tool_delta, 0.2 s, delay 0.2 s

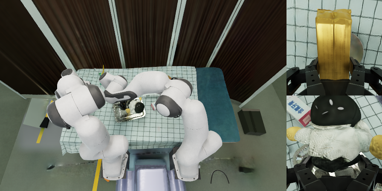R -119 1091 506, 46 87 -21, -42 0 -91, 78. L -472 1093 574, 0 100 0, 5 0 -100, 49. Camera 1208, -2 88 47, 100 2 0

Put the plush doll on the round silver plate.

R502498498500500500460 L500500500500500500499
